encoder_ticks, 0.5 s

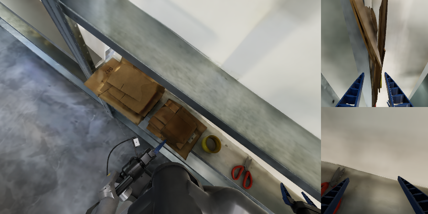R joints 19 -23 -34 -142 123 -72 70, 337 -327 124, 77 19 -60, 26 -97 2, 101. L joints 51 18 -6 -92 -8 -59 -18, 160 265 16, 99 -17 -3, 3 0 100, 41. Camera 8 333 735, 38 8 -92, 59 -79 18
2261,1791,1664,436,3452,1234,2845,101,2631,2247,1977,1003,1955,1378,1847,41

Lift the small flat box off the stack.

2261,1791,1664,436,3452,1234,2845,101,2780,2296,2074,837,1953,1420,1894,42
